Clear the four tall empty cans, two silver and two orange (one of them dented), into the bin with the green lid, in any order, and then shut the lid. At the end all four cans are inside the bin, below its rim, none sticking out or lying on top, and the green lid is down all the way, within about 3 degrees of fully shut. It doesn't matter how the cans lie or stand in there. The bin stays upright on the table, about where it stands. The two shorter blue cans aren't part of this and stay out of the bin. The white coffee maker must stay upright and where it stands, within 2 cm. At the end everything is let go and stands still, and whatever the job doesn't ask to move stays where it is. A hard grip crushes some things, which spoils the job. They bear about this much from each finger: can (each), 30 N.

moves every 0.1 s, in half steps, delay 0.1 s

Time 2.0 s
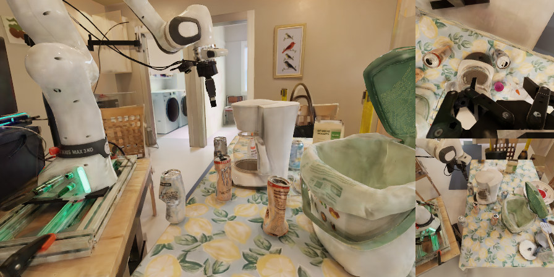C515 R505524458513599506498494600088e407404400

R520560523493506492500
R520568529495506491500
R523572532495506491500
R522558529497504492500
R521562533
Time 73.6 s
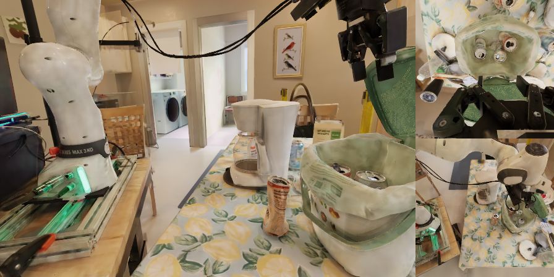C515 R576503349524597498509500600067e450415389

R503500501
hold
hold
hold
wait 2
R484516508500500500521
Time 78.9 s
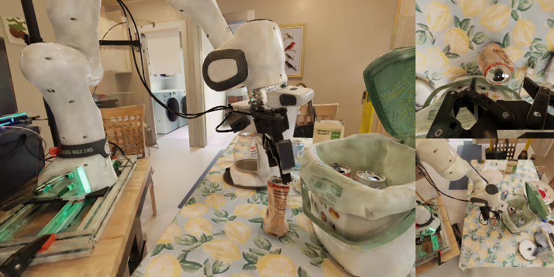C515 R541558367517598500499500600089e450416391

hold
hold
hold
hold
hold
hold
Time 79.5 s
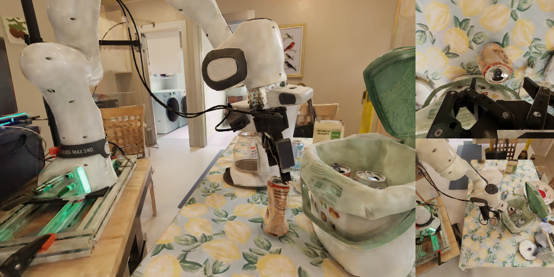C515 R540558367517598500499500600089e450415392

hold
hold
hold
R500500500499516498484
R500500500501530496484
R500500500500542494488
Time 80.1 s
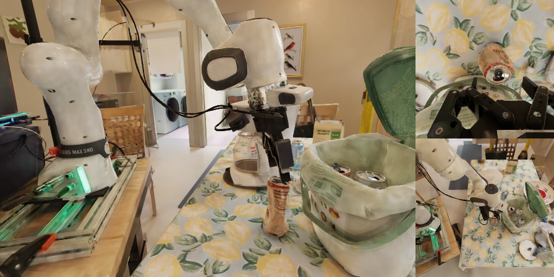C515 R540558366517598500503500600080e450415392

R503500501500548494500
R502500499497550492500
R502500499497550492500
R504502499496550493500
R503504497496552493500
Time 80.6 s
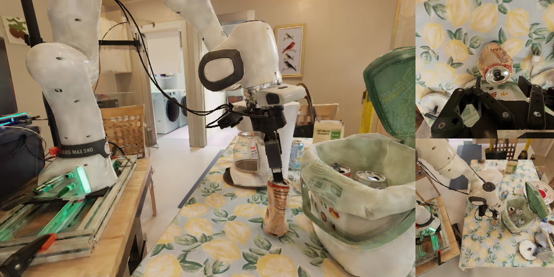C515 R540557367519598494532500595073e449415395

R505504496496552493500
R506506494495552491500
R508508491493550492500
R510510491492550494500
R511510490492550494500
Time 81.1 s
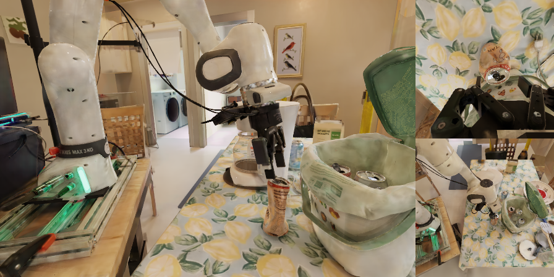C515 R539556367519597487561499579073e449415401

R511508490490550495500
R511508488490550495500
R511506488491552497500
R511506490491552499500
R513504489491552499500
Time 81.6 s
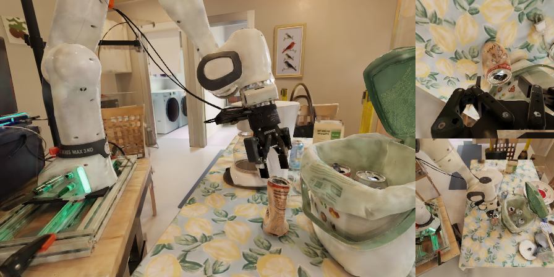C515 R538557367517596478583498556073e450417410

R518504490491536499500
R518504492494522500500
R518504492496512501500
R516502492498506501500
R515500493
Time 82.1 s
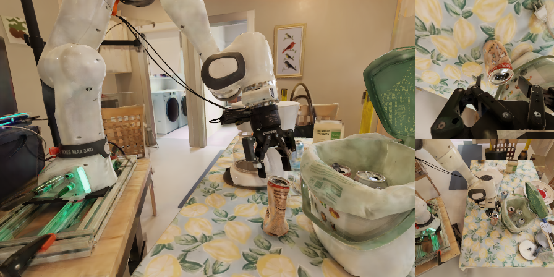C515 R538557367513595472591499540073e451420417

R513500496
R512502498
R510502499
R506502498
hold
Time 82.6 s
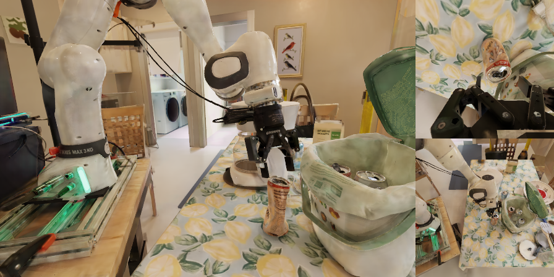C515 R540557366512595472592499538073e452421418

hold
hold
hold
hold
hold
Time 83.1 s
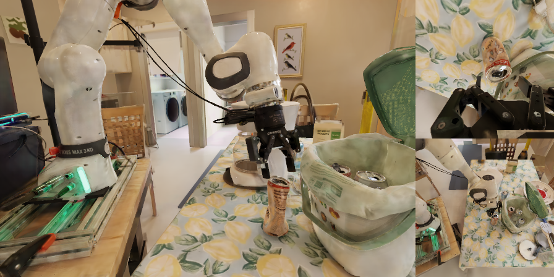C515 R540557365512595471592500539073e452421418

hold
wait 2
R499518503
R499534503
R500540500
R506540492
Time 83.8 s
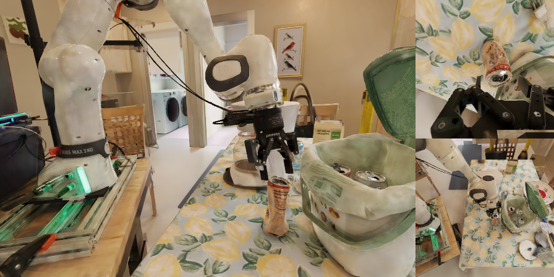C515 R540560367511596473592500539073e453422418

R508532487
R512526485494500496500
R513516487494500496493
R513510489494500496493
R511506490494500496495
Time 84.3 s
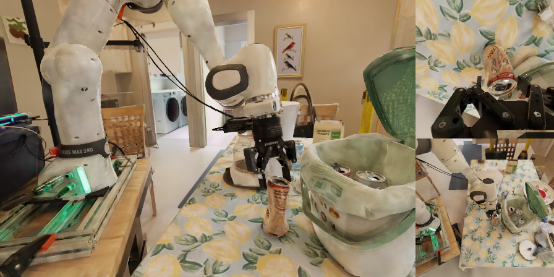C515 R539565367510596473592501539068e456424418

R511504490494500496500
R511504488
R509504489
R508504491
R504504494
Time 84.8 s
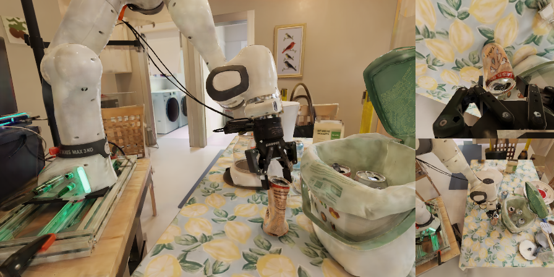C515 R540565367511595472592500539066e457425419

R503502497
hold
R501498502502502499490
R501498502502502499490
R499498503502502499493
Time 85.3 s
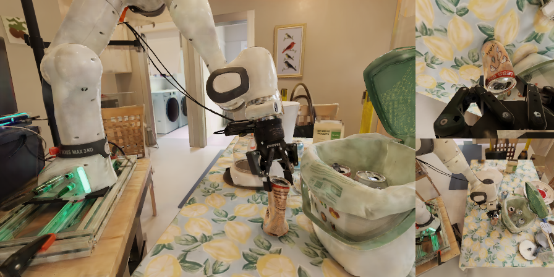C515 R540566366512595471592500539059e458426419

hold
hold
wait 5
R499482503
R498466501
R496436499
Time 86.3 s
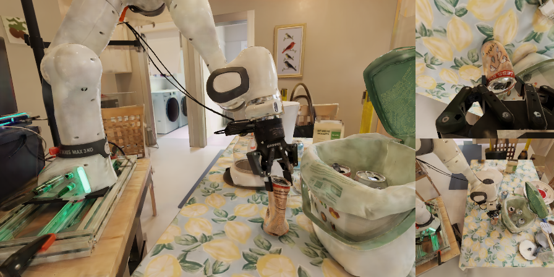C515 R541565366513595471592499538056e457425419

R489410497
R480382496
R472364499
R470356499504486505500
R469364502506474504500
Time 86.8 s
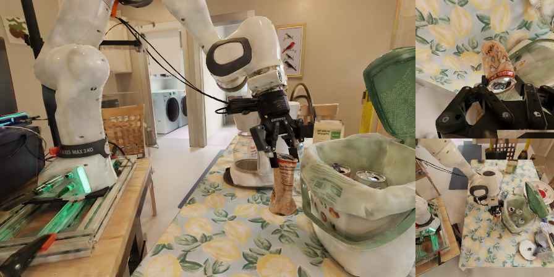C515 R543546362514594469592499539056e447418418

R470406506506476506500e405440418
R473428509509468508500e419454421
R480456511506472506500
R487440506504464505500
R498424501502456506500
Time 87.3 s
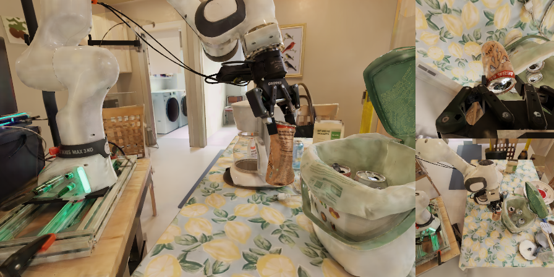C515 R540528361518595473586498552056e431408408

R505406496499448504500
R516398492499444503500
R526390489498444501500
R541390489496444499500
R551392489496444499500
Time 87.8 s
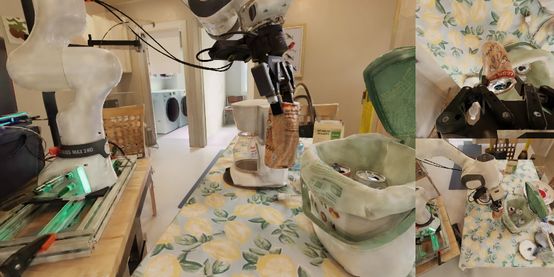C515 R540516359523596481566499575056e424406406

R568406490497442499500
R585422491499442498500
R600444490501442497500
R609464485502444499500
R590474485502456499500
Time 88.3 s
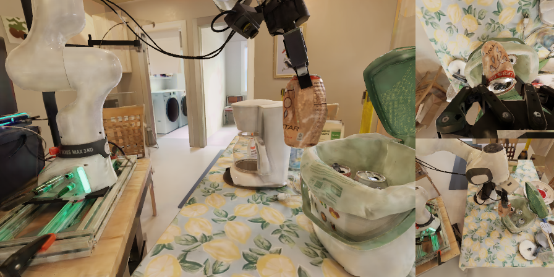C515 R551504357528595487538501592056e425406399

R592484484504462499500
R590486485502464499500
R589484488500466500500
R571480493500474500500
R565480493499482498500e533528428
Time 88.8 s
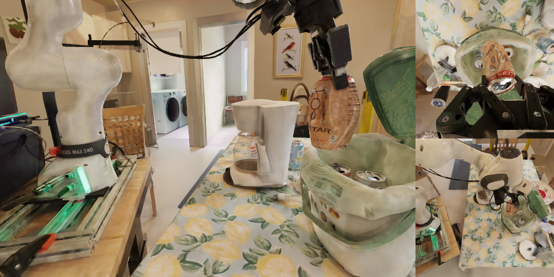C515 R563506354530595495519499598056e433409380

R557478494497486499500
R553476493497490499500
R547476491497494499500
R544476492496496499500
R540476495496496499500
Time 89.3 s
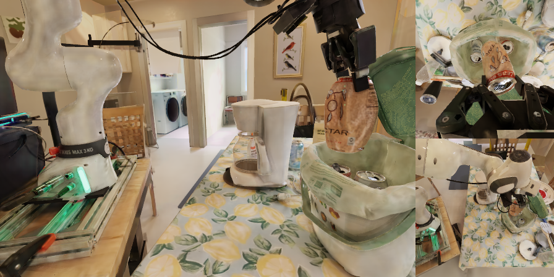C515 R571507352531595499512498599056e437413369

R539476496494496500500
R536476494494496500500
R533478491494498500500
R527478491494500500500
R522478491494500500500
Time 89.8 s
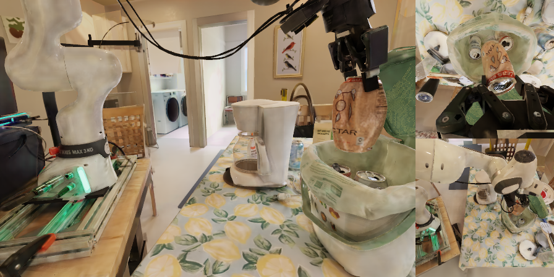C515 R574507353531595500510497599056e440416365

R518476492492500501500
R516474492492500501500
R515474493492500501500
R515474493492500501500
R511478496492500501500
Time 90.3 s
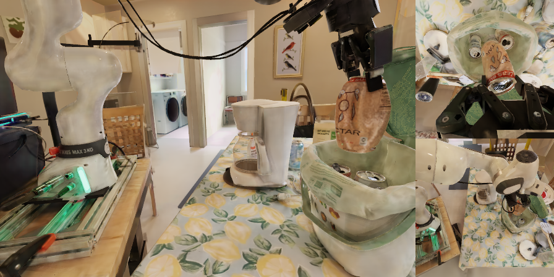C515 R576506352531595500510497600056e441417365

R508484497
R501492497
R497496497
R494500496
R495500497
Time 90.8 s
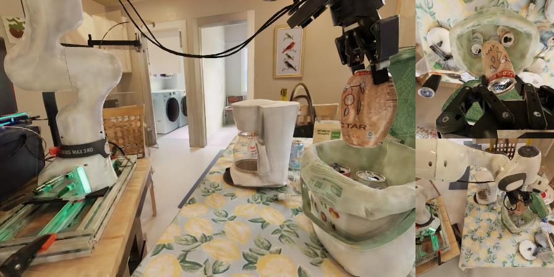C515 R577504352531595497509500600056e442417365

R496500499
R496500501
R496500501
R496500501
R496500501
R496502501
R496502501
R496502501
hold
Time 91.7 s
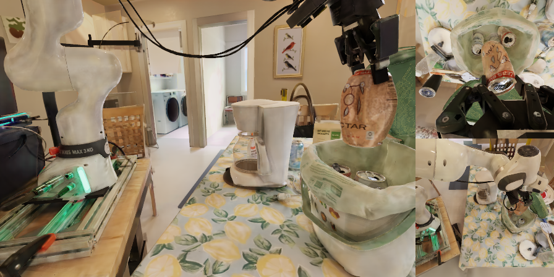C515 R577504351531595497510500600056e442417366

hold
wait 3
R500522500
R500546500502498499500
R502572499501496497500
R508590499501494497500
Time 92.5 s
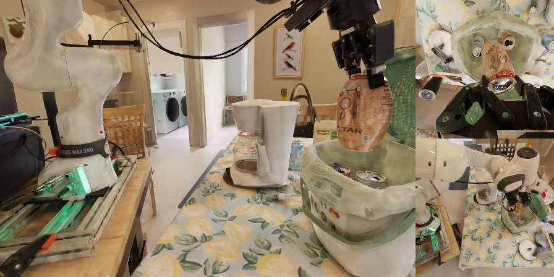C515 R575507351529596496509501600056e442417365

R513588502503494495500
R519594506504494494500
R521596508504496494500
R522592510503498495500
R522596510
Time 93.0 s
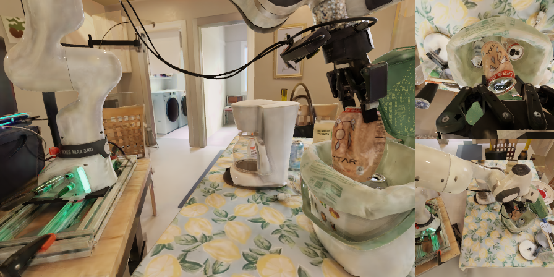C515 R574523350529596497506501600056e444420361

R522598510e539550458
R520594510503500495500e537550458
R522596510504500494500
R522592510504500494500
R522586510504500494500
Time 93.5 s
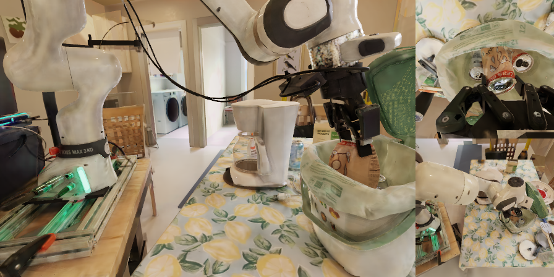C515 R573539350529596496507502600056e449426356

R523564511504498494500
R522552510
R523544507
R523540505
R523538507
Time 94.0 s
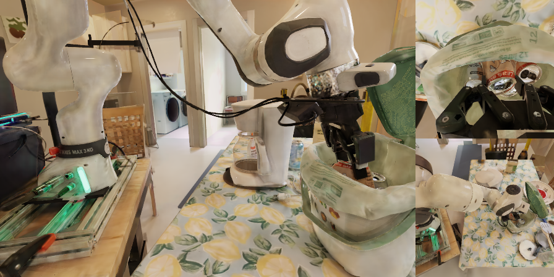C515 R573550350529596498506500600056e453431352

R525532506
R525530506
R525528506
R525530506
R525530506
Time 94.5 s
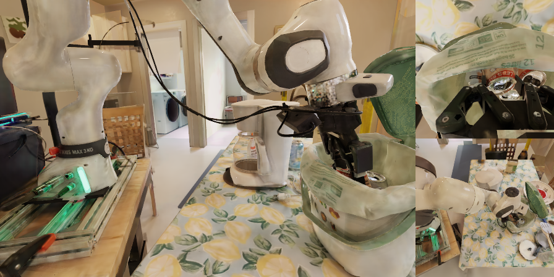C515 R573554351529596498506500600056e455433352

R525526506
R525520506
R527514504
R527512504
R525510504
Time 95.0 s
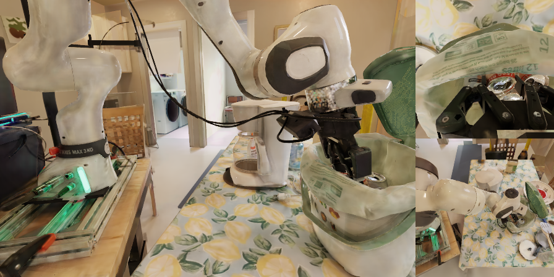C515 R573556351529596498506500600056e456435351

R521510506
R514508504
R509504501
hold
hold
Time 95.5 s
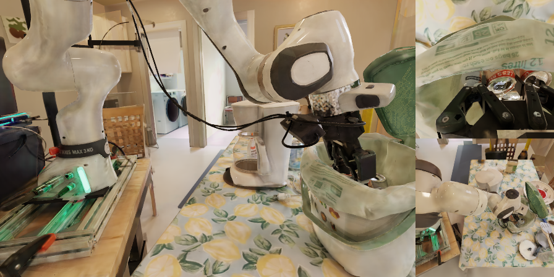C515 R576558352531595499506499600056e458437351

hold
R496498499
R496498499
R496498501
R496498501
R496498501
R496498501
R496498499
R496498501498500501511
R496498501498500501511
R496498501498500501508
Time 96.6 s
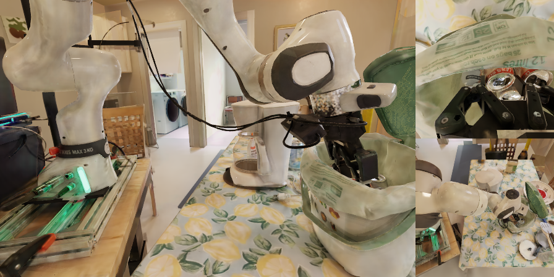C515 R577558351531595499506499600063e458437351

R496498499
R495498497
R495500497
R496500499
hold
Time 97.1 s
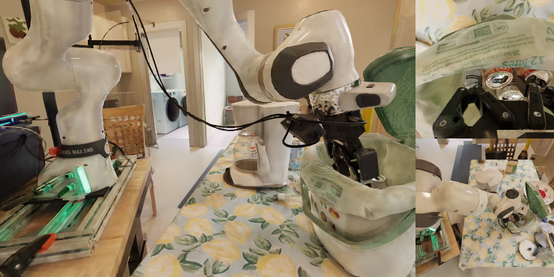C515 R576558351531595498506500600067e458437351

hold
hold
R500480500
R500460500
R496426501
